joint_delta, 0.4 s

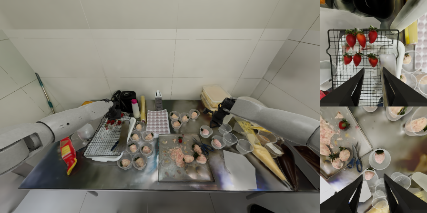R joints -73 -52 90 76 -28 -47 53, 675 -315 170, 9 15 -98, 86 -51 0, 51. L joints 72 52 -92 -66 109 48 -24, 749 413 152, 35 1 -94, 2 -100 0, 45. Torso joints -176. Base. Camera 151 61 780, 77 1 -64, 1 -100 0

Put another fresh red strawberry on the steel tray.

R500500500500500500500501 L497497500506506494497501 B500500500
